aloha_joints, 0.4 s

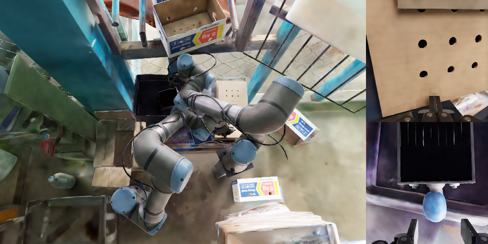R joints -59 -94 -120 -58 90 -49, 455 -183 720, 0 0 -100, 99 -17 0, 55. L joints -145 -121 -106 -44 68 -30, 145 -309 618, -30 -23 -92, -36 -87 34, 0. Camera -101 50 2031, 28 -11 -95, -36 -93 0
[-2.527, -2.104, -1.845, -0.775, 1.184, -0.526, 0.00, -1.023, -1.645, -2.086, -1.012, 1.565, -0.855, 0.63]

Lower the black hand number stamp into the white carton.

[-2.521, -2.111, -1.836, -0.784, 1.184, -0.501, 0.00, -1.023, -1.645, -2.086, -1.012, 1.565, -0.855, 0.63]
